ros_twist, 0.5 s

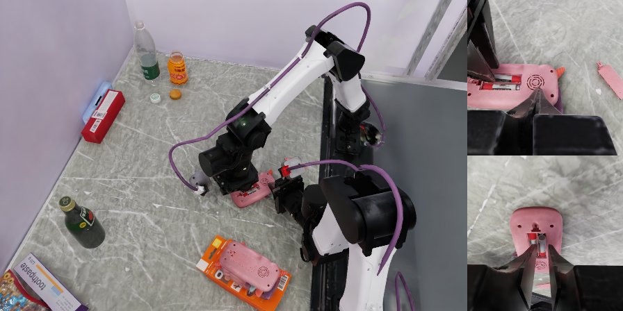R 275 -22 43, 10 7 -99, 64 -77 1, 17. L 203 -43 39, 63 -75 -21, -76 -65 2, 0. Camera 216 461 850, 10 -58 -81, -98 -19 1

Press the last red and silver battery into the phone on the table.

right_twist: {linear: {x: 0.002, y: 0.000, z: 0.001}, angular: {x: 0.00, y: -0.01, z: 0.00}}
right_gripper: {position: 0.016}
left_twist: {linear: {x: 0.000, y: 0.000, z: 0.000}, angular: {x: 0.00, y: 0.00, z: 0.00}}
left_gripper: {position: 0.000}
